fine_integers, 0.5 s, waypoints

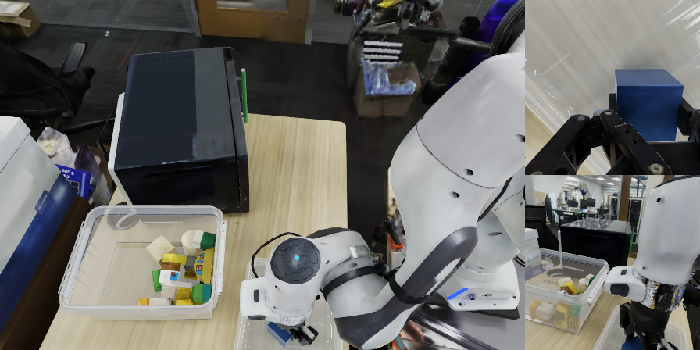R 386 209 44, 0 1 -100, -85 52 1, 53. Camera 396 413 849, 11 -59 -80, -98 -18 0
38567,20863,4379,-15314,27370,141,5284

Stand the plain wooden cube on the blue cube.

38550,20939,7884,-15358,27444,54,7595
